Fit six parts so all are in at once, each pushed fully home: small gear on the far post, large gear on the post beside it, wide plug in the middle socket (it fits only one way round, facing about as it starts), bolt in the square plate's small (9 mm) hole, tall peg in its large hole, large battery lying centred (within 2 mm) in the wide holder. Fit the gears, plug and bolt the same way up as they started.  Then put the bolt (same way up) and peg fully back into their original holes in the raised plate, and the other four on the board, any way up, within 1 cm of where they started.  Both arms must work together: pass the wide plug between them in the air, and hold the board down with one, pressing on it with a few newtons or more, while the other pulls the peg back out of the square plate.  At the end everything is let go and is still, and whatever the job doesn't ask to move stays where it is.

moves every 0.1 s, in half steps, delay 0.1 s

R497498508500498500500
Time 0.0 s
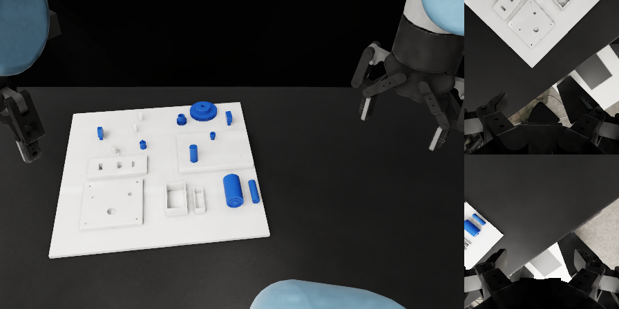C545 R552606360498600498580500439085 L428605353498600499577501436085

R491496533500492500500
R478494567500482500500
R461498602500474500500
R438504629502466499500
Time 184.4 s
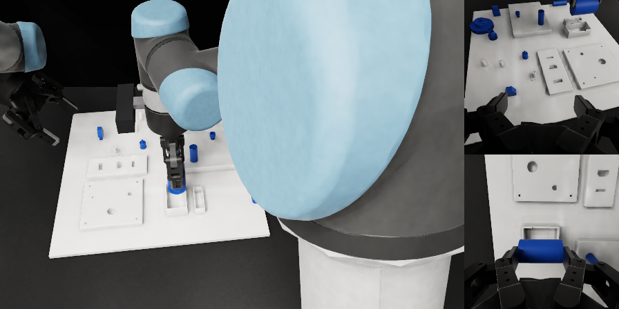C545 R473655388500600500486500599054 L418657419570571491487500401085

R497492503
R498494505
R498494505
R497494503
R499496503
hold
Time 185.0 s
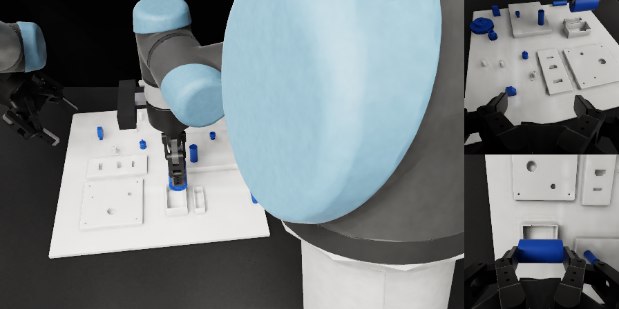C545 R474654389500600500486500599054 L418657419570571491487500401085

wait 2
R552526512
R647576523
R685594521
R622562508
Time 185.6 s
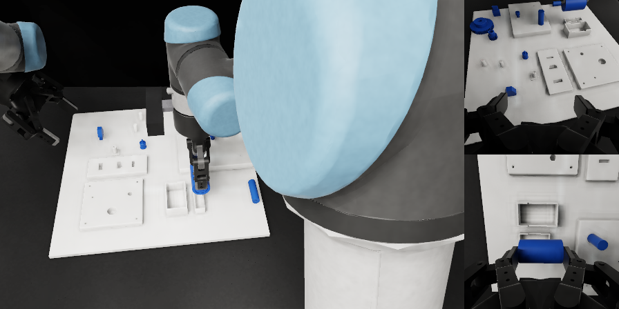C545 R489661391500600501486499599054 L418657419570571491487500401085

R537518499
hold
hold
R501502497
R500502496
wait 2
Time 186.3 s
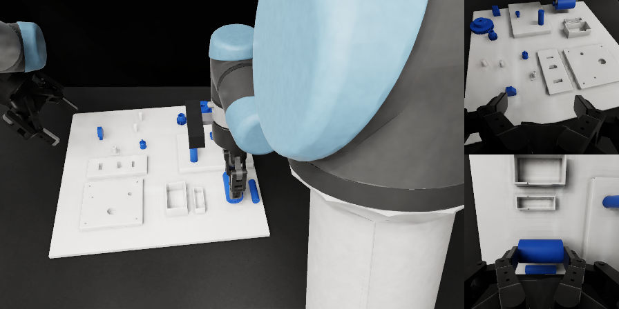C545 R499666392500600501486499599054 L418657419570571491487500401085

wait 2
R500506500
R500516500
R500522500
R499516498
R499508498
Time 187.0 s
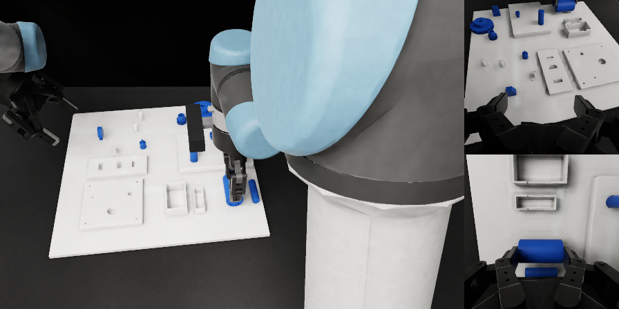C545 R499668392500600501487499599054 L418657419570571491487500401085

R500502500
R500502500
hold
R500500500500500500530
R500500500500500500530
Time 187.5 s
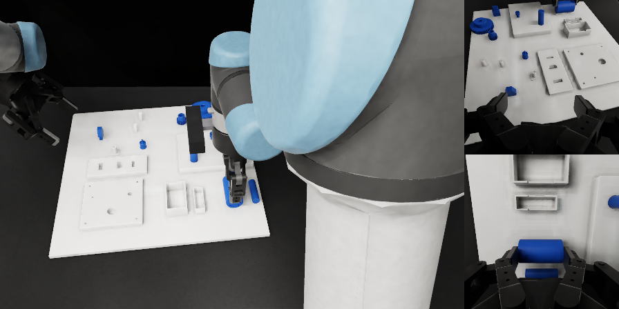C545 R499669392500600501486499599054 L418657419570571491487500401085

R500498500500500500530
R500494500500500500522
R500482500500500500509
R501470502
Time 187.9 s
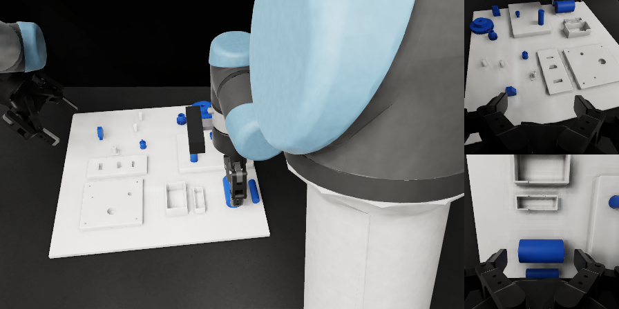C545 R499668391500600500486500599084 L418657419570571491487500401085

R499450503
R499436503
R500422504
R500416504
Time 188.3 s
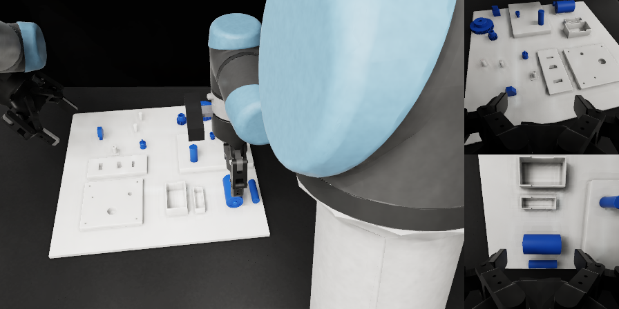C545 R499660391500600500486500599084 L418657419570571491487500401085

R500418504
R499422503
R501440502
R501452502
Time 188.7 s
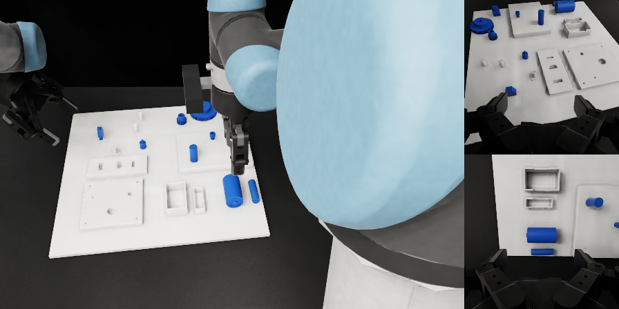C545 R499647391500600500486500599084 L418657419570571491487500401085

R500474504
R500484504
R500494504
R501496502
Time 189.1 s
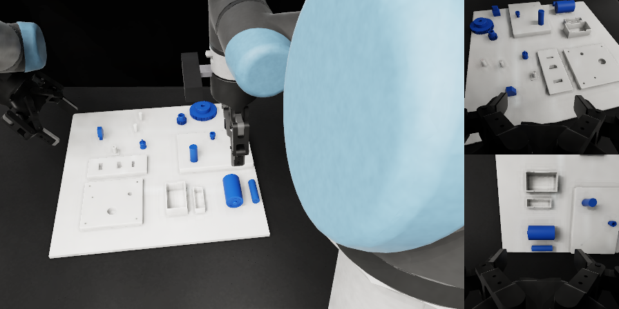C545 R498643391500600500486500599084 L418657419570571491487500401085

R501496502
R501496502
hold
hold
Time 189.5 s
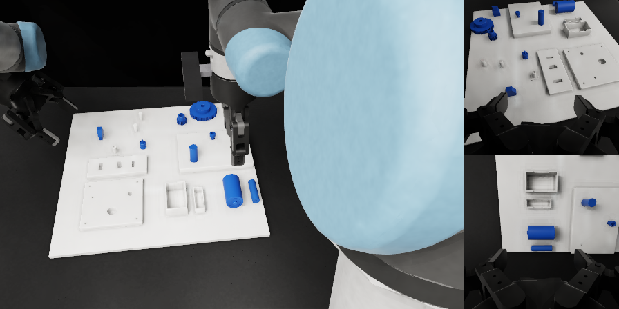C545 R498642391500600500486500599084 L418657419570571491487500401085

hold
hold
hold
hold
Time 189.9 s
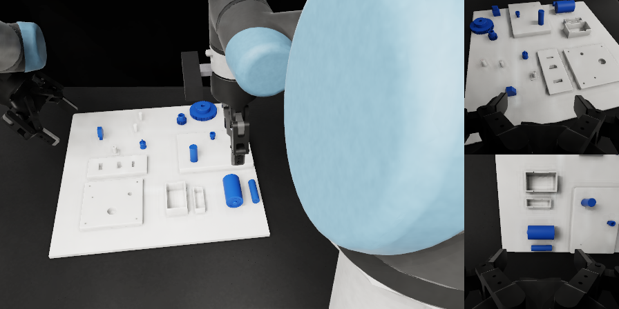C545 R499642392500600500486500599084 L418657419570571491487500401085

hold
hold
hold
hold
